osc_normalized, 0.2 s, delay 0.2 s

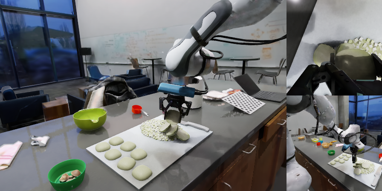R 505 -60 121, 13 6 -99, 88 45 14, 64. Camera 51 507 429, 73 -64 -26, -67 -74 -4

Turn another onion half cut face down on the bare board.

[-0.032, 0.126, -0.020, -0.215, -0.026, -0.091, -0.09]
